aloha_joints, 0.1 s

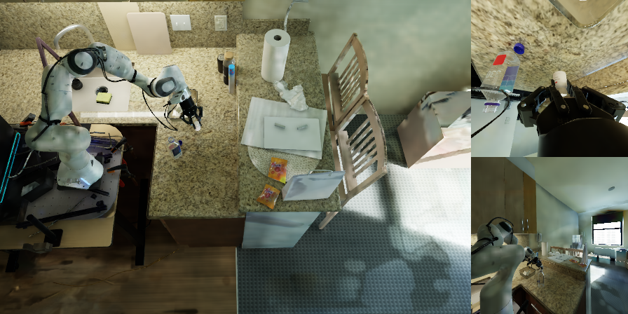R joints 87 57 -52 -112 4 142 104, 544 249 116, 33 -55 -77, 85 52 -1, 33. Camera 691 -721 1641, 3 45 -89, 100 -5 1
[1.514, 0.996, -0.905, -1.958, 0.073, 2.486, 1.808, 0.37]

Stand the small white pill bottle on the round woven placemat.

[1.514, 0.953, -0.932, -1.992, 0.034, 2.528, 1.758, 0.00]
